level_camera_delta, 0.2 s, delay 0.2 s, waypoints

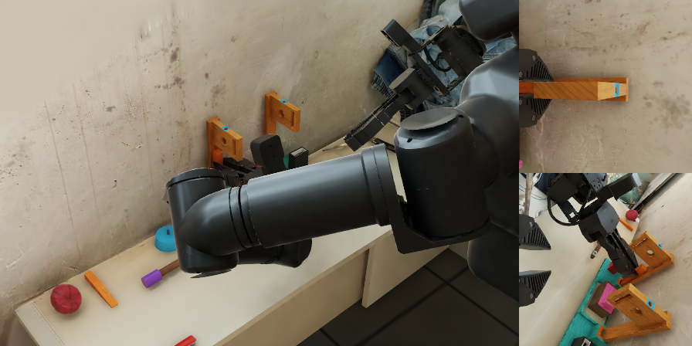R 182 732 1047, -72 64 -28, 5 45 89, 25. L -75 801 1055, -63 27 73, 76 0 65, 14. Camera 904, 0 61 79, 100 0 0

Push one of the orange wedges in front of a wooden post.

R500500500500500500501 L500510500501499501486
